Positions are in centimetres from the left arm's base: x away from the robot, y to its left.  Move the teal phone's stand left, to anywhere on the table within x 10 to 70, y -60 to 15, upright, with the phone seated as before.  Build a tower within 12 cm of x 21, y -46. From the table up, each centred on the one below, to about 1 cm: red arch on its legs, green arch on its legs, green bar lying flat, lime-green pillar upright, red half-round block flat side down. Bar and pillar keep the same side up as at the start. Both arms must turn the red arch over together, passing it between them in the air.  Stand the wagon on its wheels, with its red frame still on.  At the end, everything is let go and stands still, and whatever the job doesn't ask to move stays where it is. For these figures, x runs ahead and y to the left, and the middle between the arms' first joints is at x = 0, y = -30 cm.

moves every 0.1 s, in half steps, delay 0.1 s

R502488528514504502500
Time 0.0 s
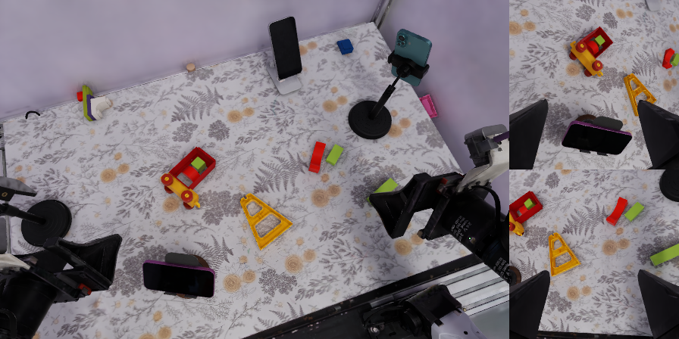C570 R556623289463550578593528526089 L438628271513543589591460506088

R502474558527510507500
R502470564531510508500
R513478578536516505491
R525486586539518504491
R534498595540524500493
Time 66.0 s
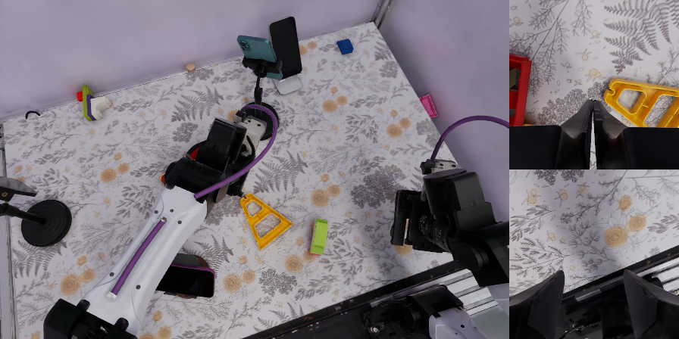C570 R580666280509592539599496485061 L494676311526586544589497454000

R541508490496488505500 L559440460512478495500
R528508492498498508500 L556440457511476497500
R532508493499512510500 L560440452511472497500
R522508497499510510500 L546442460511478497500
R504508499499502510500 L546440456509478497500
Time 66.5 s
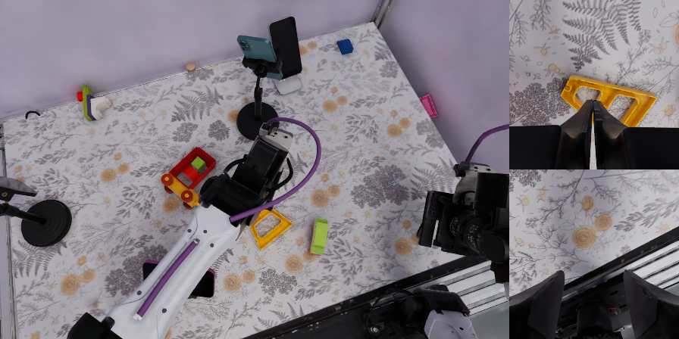C570 R593666278514592537597495476061 L509675302521586547592498461000

R491508501499496508500 L544436455509474499500
R487508502499496508500 L552434450509472499500
R489508503499496508500 L546432460511478497500
R489508503499496508500 L551440460509478497500
R489508503499496508500 L545450460506476500500
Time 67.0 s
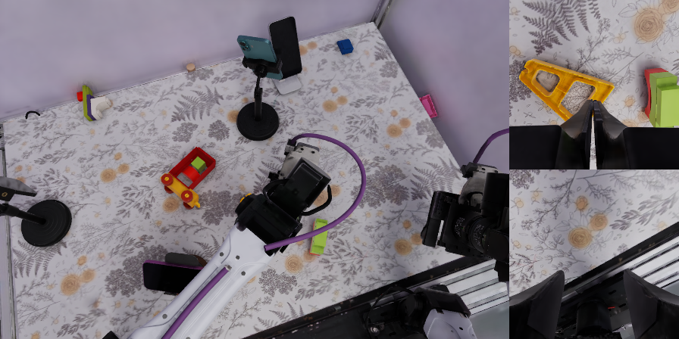C570 R592666278512592537597497477061 L520672293518586548595498468000

R493504502501498504500 L555452455506472502500
R497502503 L543464464506478502500
R501500504 L544478462506482502500
R503500505 L535484469506484502500
R503498505 L540478479508486501500
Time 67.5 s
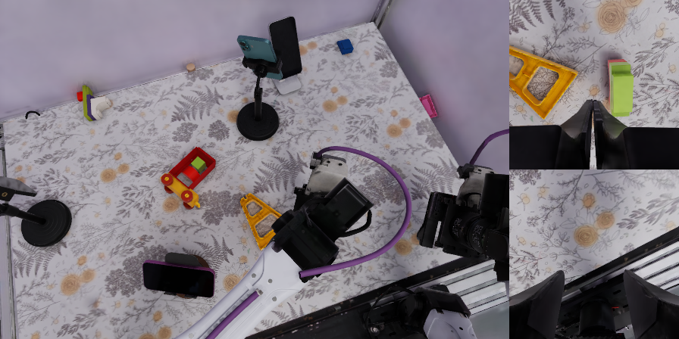C570 R591667278509592537597499478061 L530669287515585550597498475000

R503498503 L543474483511488497500
L538472481509490499500
L524472485509490499500
L511478493508492501500
L499486496508492502500
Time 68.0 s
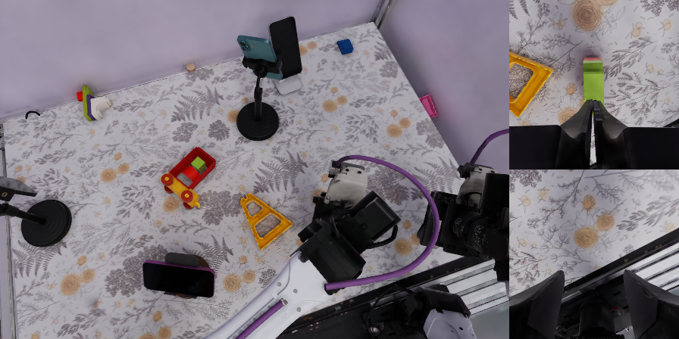C570 R592667278510592538597499478061 L539669283516584551597496476000

L496494499508494502500
L497498497508496502500
L497504497507496504500
L497508497507498504500
L499500497510498503500
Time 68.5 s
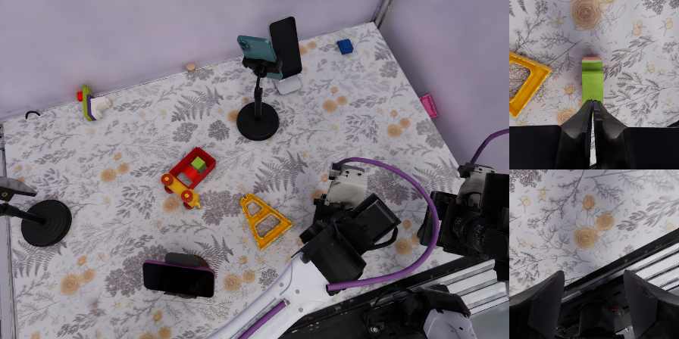C570 R592667278510592538597499478061 L539670283516585551597497476000

L499496497510496503500
L498490499510496503500
L500482500510496501500
L499482502510496501500
L497482501510496501500
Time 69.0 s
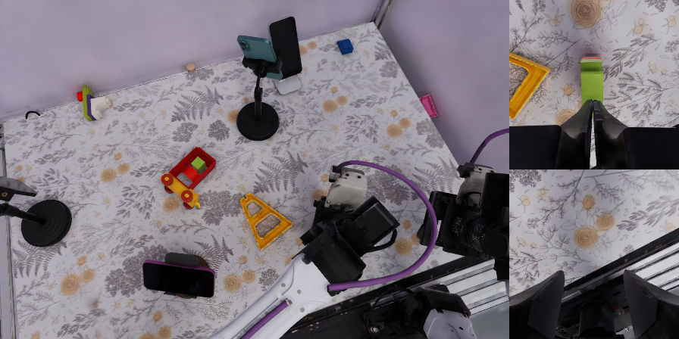C570 R592667278510592537597499478061 L539672283515585551597497476000

L498484499508496501500
L496484499
L497480501
L497478501
L499478502
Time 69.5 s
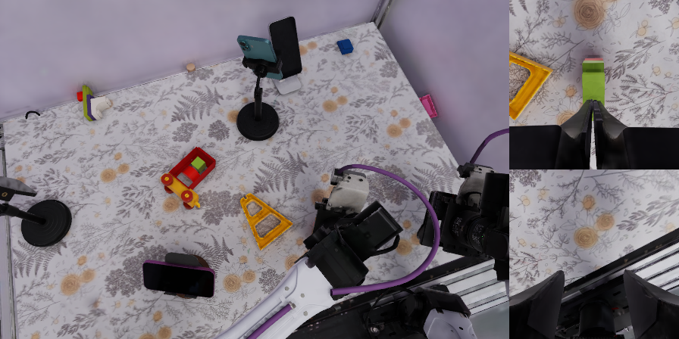C570 R592667278510592537597499478061 L539673283512584554597500477000

L500480500
L500484500
L500490500
hold
L500506500
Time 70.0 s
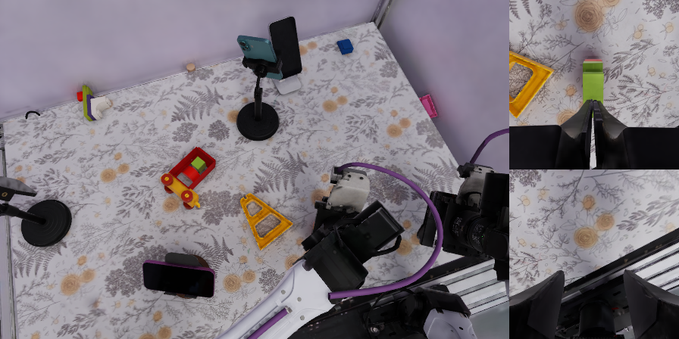C570 R592667278510592537597499478061 L539669283514582555597499477000

L500506500
L500506500
L500506500
L500506500
L500506500
L500506500
L500506500
L500506500
L500506500
L500506500
L490500511502510501514
L481496525504520499506
L458494539504526499508
L441480552505530497500
L436464561508532494500
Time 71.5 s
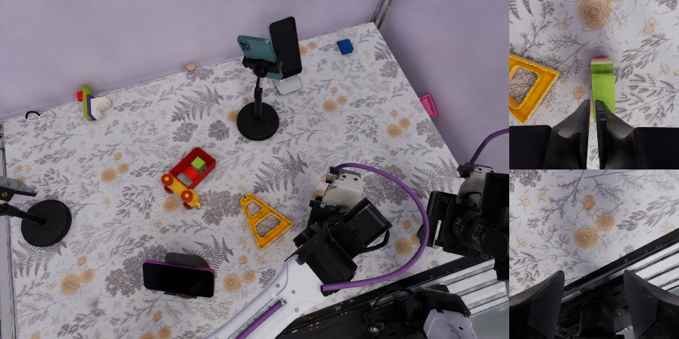C570 R592667278510592537597499478061 L532674286515584552596501470006

L437460559509532492505
L440468550508532494505
L438478543505532497500
L459482529505526497500
L459480531505526497506
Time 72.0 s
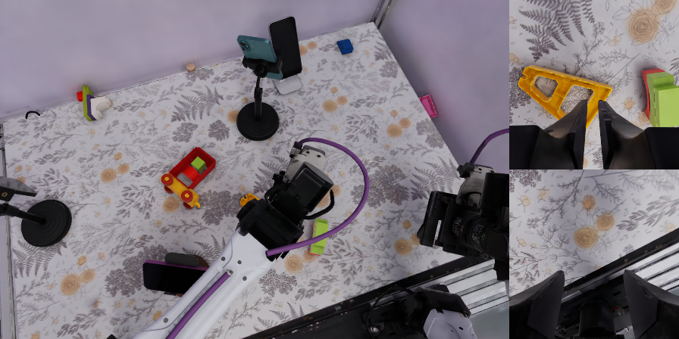C570 R592667278510592537597499478061 L517672296521584550592500460011

L453480535505526497506
L440478542506528496500
L453476533506522496500
L450476538508522496505
L454474540508524496505
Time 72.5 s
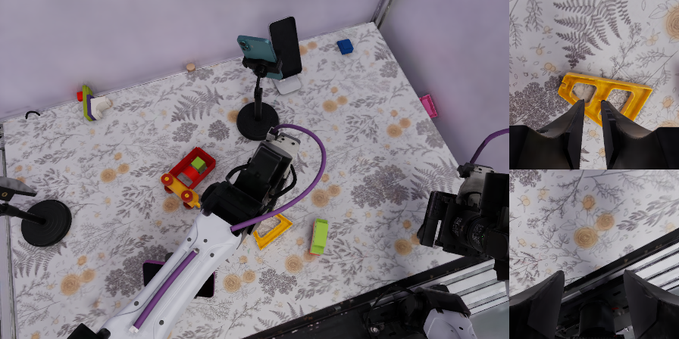C570 R592667278510592537597499478061 L504673304524585547589501454017

L449476542508528494500
L464476534508524494500
L452478539508522496506
L452478539508524496506
L446480543505528497505
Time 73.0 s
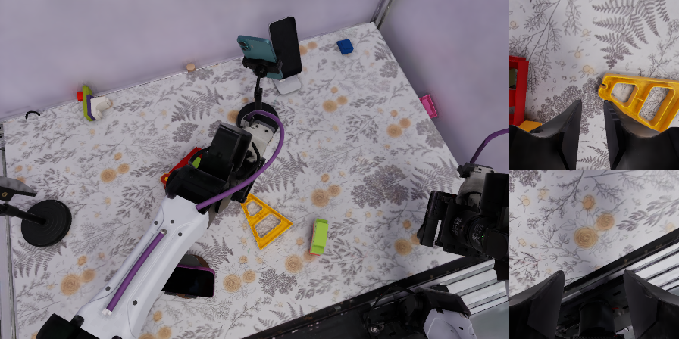C570 R592667278510592537597499478061 L493673310528584545584501446025

L464480534505524497500
L455486540503522497505
L451504535498524499505
L444512537494526500500
L460512527496524499500
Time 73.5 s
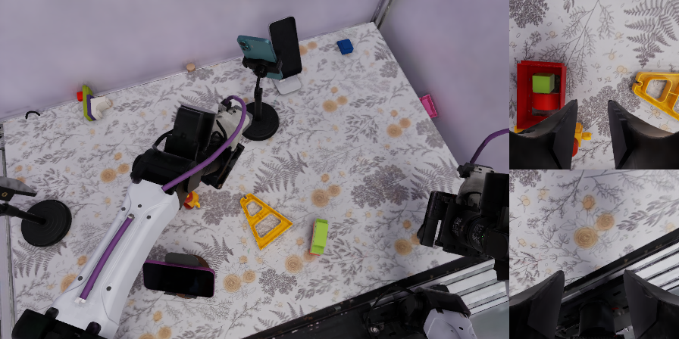C570 R592667278510592537597499478061 L482669318533583545579502439030

L457512530498518499506
L464512528499516497506
L470510534501514498500
L474512536501512496500
L477512526499512497500
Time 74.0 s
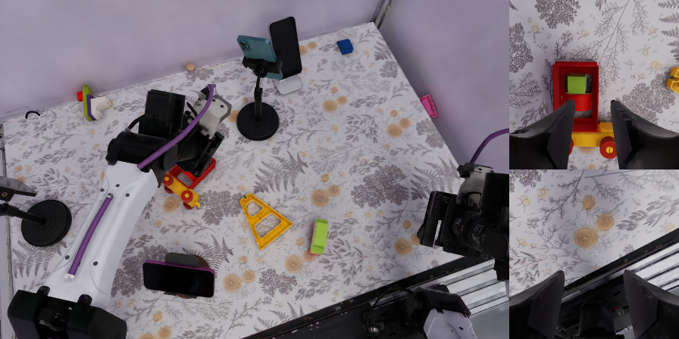C570 R592667278510592537597499478061 L472671325534583544577503436035

L483510520499510496500
L494514513499510496500
L503520505497508495500
L507526504497506495500
L508532502497504495500
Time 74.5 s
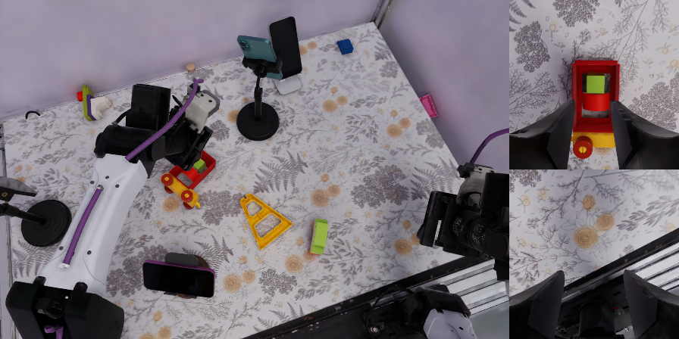C570 R592667278510592537597499478061 L467671328534583544577503436035

L507534504497504495500
L508538502496504494500
L508534502496504494500
L508530502497504495500
L508528501497504495500
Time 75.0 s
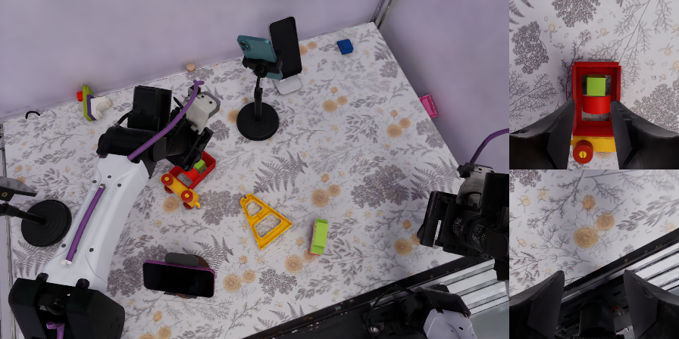C570 R592667278510592537597499478061 L467673328534583544577503436035

L509526499497504495500
L509522499497504495500
L510518501497504495500
L508514501497504497500
L506514500
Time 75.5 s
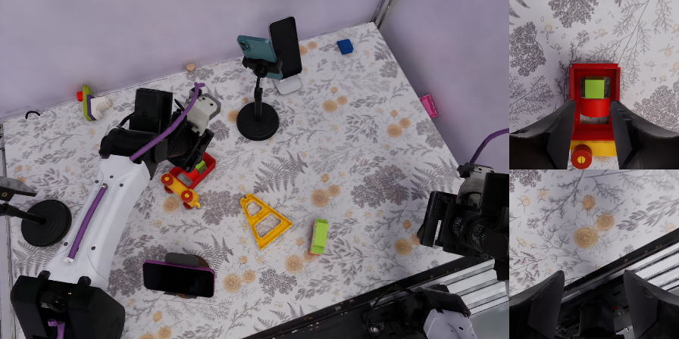C570 R592667278510592537597499478061 L468676328536583544576501435035

L504508501
hold
L499492502
L499490502
L499490502
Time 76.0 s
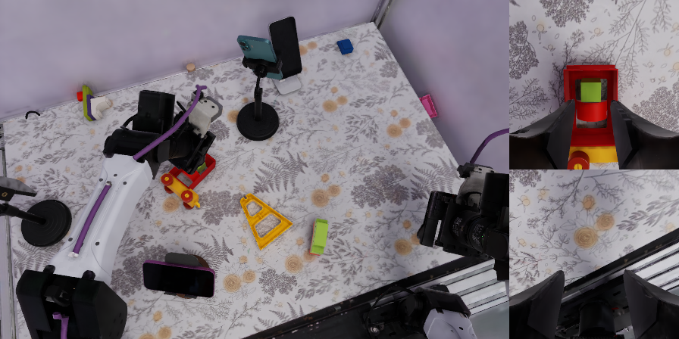C570 R592667278510592538597499478061 L468678328537583542576499435035

L499490502
L499490502
L499492502
L497494501
L498496499
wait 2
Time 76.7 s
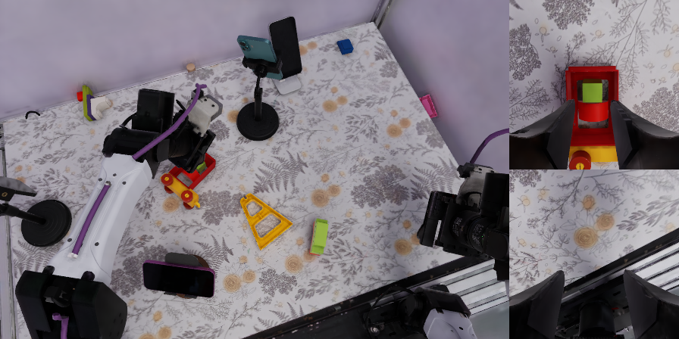C570 R592667278510592538597499478061 L468677328537583542576500434035

hold
hold
L501514504503500499500
L501528509
L501542509
L503556505
